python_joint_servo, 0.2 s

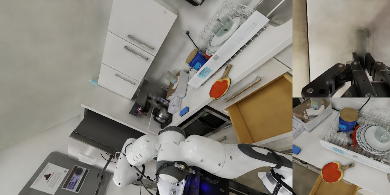R joints -74 91 -6 -78 71 108 -73, 263 -350 -280, 74 50 -44, 46 9 88, 17. Camera -13 -764 542, 50 85 -15, 31 -34 -89
arm.servo_j([-1.284, 1.587, -0.099, -1.363, 1.231, 1.883, -1.272])
arm.gripper.move(0.017)

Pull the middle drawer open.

arm.servo_j([-1.308, 1.574, -0.126, -1.368, 1.204, 1.887, -1.300])
arm.gripper.move(0.000)
